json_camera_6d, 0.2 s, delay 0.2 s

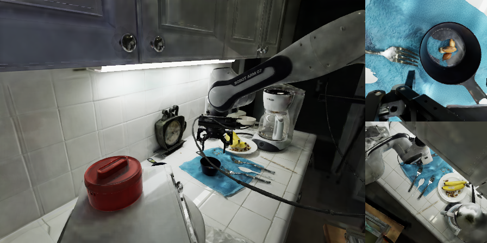R 131 127 848, -3 94 35, -97 -10 20, 81. Camera 506, 2 -94 -34
{"arm": {"position": [0.131, 0.127, 0.848], "rotation": [-0.222, 0.333, -0.917, -0.975, -0.102, 0.199], "gripper": 0.081}}

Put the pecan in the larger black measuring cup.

{"arm": {"position": [0.132, 0.129, 0.845], "rotation": [-0.223, 0.328, -0.918, -0.975, -0.093, 0.203], "gripper": 0.083}}
